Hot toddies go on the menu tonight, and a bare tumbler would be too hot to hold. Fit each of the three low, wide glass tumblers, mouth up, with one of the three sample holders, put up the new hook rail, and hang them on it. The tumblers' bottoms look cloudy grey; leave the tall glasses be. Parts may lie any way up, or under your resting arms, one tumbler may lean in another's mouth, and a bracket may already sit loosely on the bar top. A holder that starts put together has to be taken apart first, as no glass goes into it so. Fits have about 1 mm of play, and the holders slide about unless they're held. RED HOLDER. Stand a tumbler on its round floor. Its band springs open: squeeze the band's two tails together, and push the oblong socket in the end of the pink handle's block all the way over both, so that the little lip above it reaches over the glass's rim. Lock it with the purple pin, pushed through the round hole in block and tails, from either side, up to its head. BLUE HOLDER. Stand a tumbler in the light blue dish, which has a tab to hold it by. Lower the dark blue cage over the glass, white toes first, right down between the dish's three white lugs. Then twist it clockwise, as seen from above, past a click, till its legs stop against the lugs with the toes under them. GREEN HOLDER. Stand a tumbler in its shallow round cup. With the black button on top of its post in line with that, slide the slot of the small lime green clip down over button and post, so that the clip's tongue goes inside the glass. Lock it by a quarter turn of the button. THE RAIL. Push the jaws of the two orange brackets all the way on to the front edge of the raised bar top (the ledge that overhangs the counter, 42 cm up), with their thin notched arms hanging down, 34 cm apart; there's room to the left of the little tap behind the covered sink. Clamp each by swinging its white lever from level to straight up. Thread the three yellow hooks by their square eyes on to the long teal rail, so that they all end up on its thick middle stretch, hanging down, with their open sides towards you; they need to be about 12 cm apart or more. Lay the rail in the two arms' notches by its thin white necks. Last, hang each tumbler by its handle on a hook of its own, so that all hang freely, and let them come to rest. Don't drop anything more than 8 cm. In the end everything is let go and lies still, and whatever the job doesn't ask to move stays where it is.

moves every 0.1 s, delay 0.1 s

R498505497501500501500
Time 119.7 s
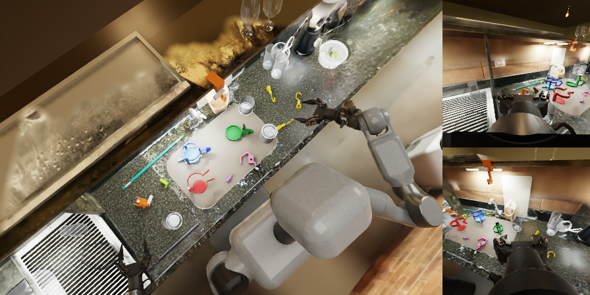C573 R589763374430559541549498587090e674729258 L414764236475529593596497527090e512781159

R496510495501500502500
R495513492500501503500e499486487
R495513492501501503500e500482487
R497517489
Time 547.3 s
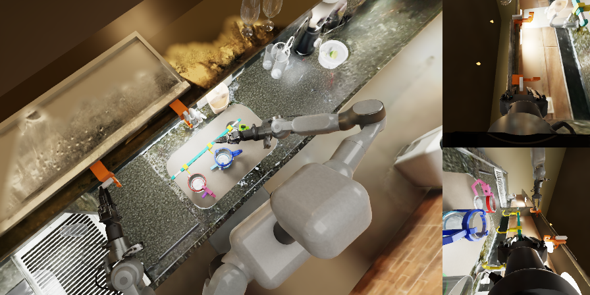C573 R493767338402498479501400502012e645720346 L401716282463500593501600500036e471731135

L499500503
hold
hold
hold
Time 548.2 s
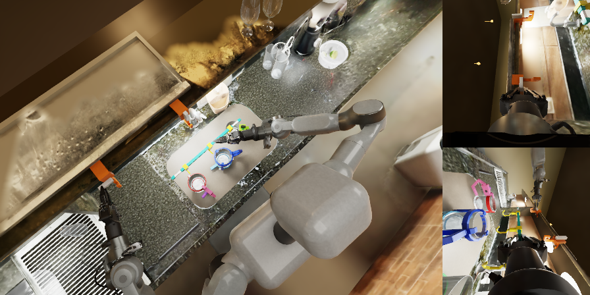C573 R493767338402498479501400502012e645720346 L400716282463500593501600500014e470731136

L500500500500500500487
L500500500500500500487
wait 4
L500498500495500505490
L499496499490500511490
L499495499488501514490
L498495499488500514490
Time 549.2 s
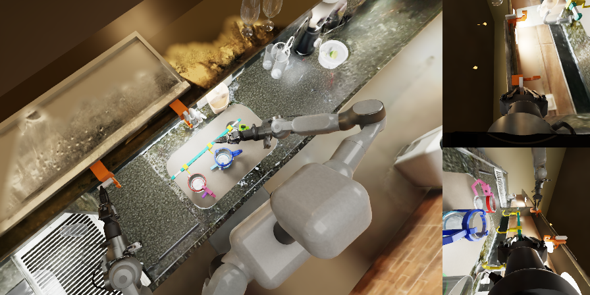C573 R493767338402498479501400502012e645720346 L400715282463505593488599489014e469730136

L498495500488500514490
L498494500488500514490e493489501
L498493500488499513490e492488502
L499493500488499514490
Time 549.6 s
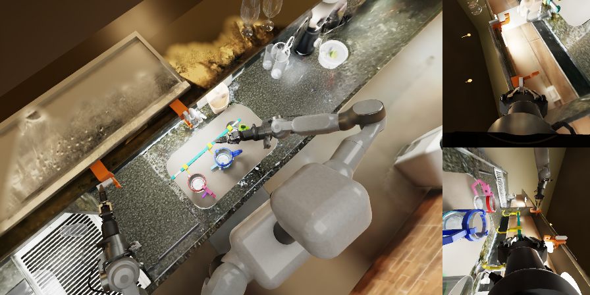C573 R493767338402498479501400502012e645720346 L401713283462514591469591473014e466727137

L499493500488499514490
L499492501488499514490
L499492501488499514490
L499491501489500514490
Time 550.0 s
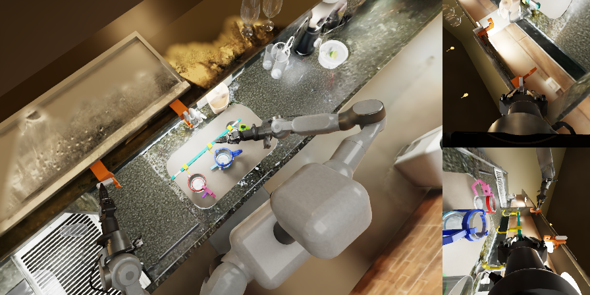C573 R493767338402498479501400502012e645720346 L401712283458523588452577457014e462724139

L499491502489500515490
L500491502489499515490e489489506
L500491502489499514490e488489506
L500490503489499514490
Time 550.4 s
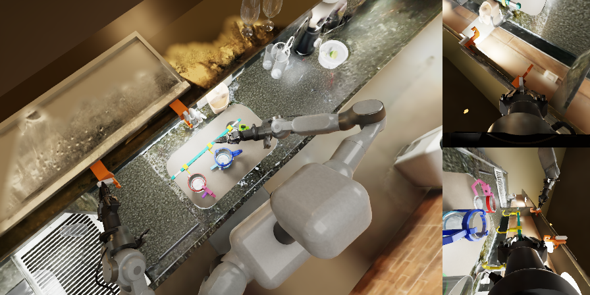C573 R493767338402498479501400502012e645720346 L402710284454529584438557446014e457722141

L501490503489499515490
L501490504489499515490
L501490504490500515490
L502490504490500515490
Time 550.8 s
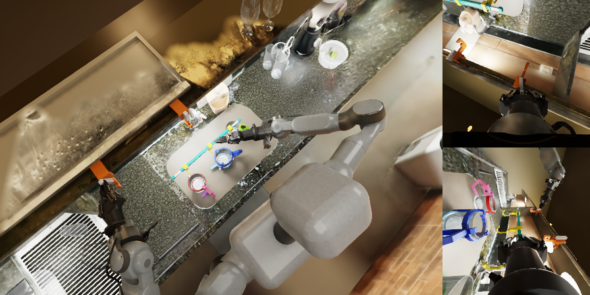C573 R493767338402498479501400502012e645720346 L404709285447534578429533438014e451719146

L502490505490499515490
L503490505489500515490
L503490505490500515490
L503491506490500515490
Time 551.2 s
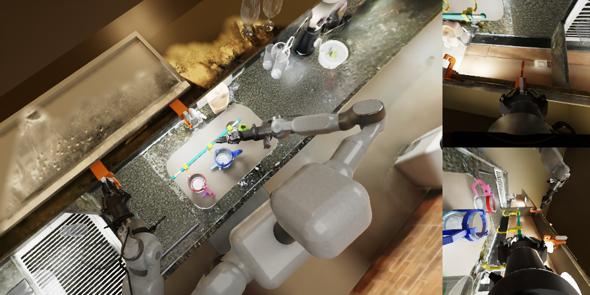C573 R493767338402498479501400502012e645720346 L405709287441536572425507434014e445717150

L502491504495500510490
L502491504496500508490
L503491504494500510490
L504491505494501511490
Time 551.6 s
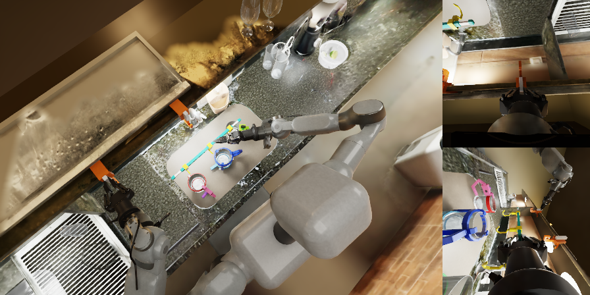C573 R493767338402498479501400502012e645720346 L406709288436537567425490434015e441715155

L505491506495501510490
L506492507495501510490
L507492508494502511490
L506493507497502507490
